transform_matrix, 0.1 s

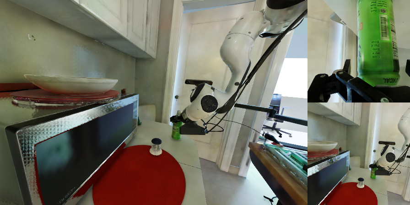R 518 -305 132, 36 -74 -57, 90 43 0, 88. Camera 478 391 400, 31 -93 -21, -94 -33 7
matrix: -0.246 0.901 0.357 0.518 0.515 0.433 -0.739 -0.305 -0.821 0.001 -0.571 0.132; gripper: 0.088

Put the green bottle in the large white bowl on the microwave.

matrix: -0.247 0.902 0.355 0.521 0.515 0.433 -0.740 -0.312 -0.821 0.000 -0.571 0.126
